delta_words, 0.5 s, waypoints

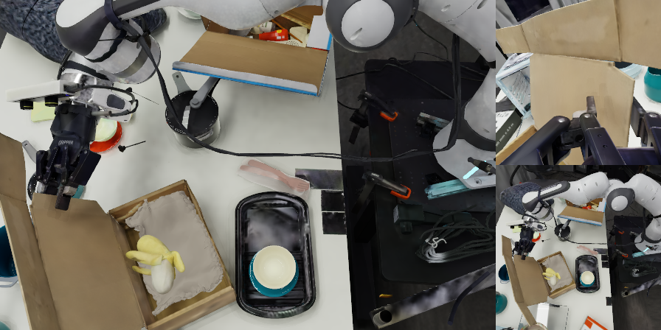R -341 639 264, -14 20 -97, -89 40 22, 35. Camera 854, -3 89 46, 100 3 0

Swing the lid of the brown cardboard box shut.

R right 55 down 3 away 29 tipnear 2 ccw 15 tipleft 21 close 1
